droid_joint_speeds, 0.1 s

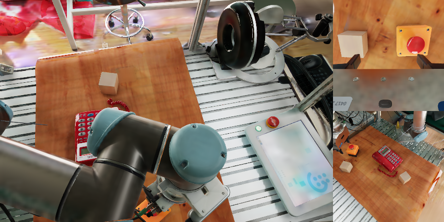R joints -30 -75 84 -98 -90 35, 568 -199 149, 0 0 -100, -91 -42 0, 95. Camera 479 -278 817, 17 42 -89, 97 -23 8

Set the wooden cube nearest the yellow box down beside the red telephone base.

[0.19, 0.30, -0.04, -0.26, 0.00, 0.24, 0.14]
